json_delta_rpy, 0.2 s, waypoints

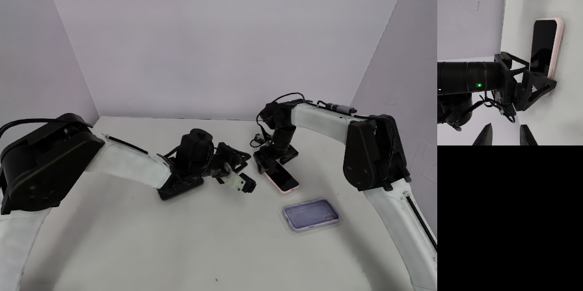R 474 -182 13, 8 5 -100, -48 88 0, 94. L 390 -71 123, 47 -83 -29, -14 26 -96, 26. Camera -91 4 594, 76 0 -66, 2 -100 1

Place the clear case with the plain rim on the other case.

{"right": {"position": {"x": -1.5, "y": -0.5, "z": 0.0}, "rotation": {"roll": -0.2, "pitch": 0.6, "yaw": 0.1}, "grip": 0.57}, "left": {"position": {"x": 0.2, "y": 0.6, "z": -1.0}, "rotation": {"roll": 0.2, "pitch": 0.4, "yaw": 0.5}, "grip": 0.27}}
